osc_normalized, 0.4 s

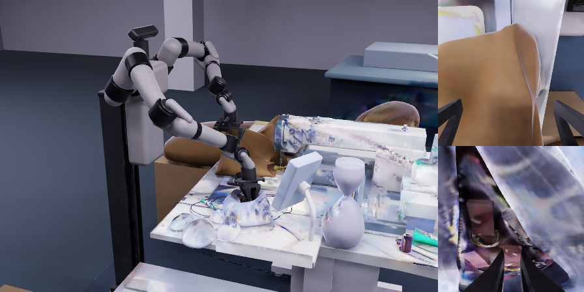R 484 -120 34, 16 -20 -97, 77 64 0, 15. L 296 180 162, -2 -1 -100, -100 -1 2, 89. Camera 907 -1658 843, -32 88 -34, 94 34 0

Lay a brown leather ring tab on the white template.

[-0.050, 0.049, 0.076, 0.001, 0.001, -0.002, 0.76, 0.000, 0.000, 0.000, 0.000, 0.000, 0.000, -0.99]
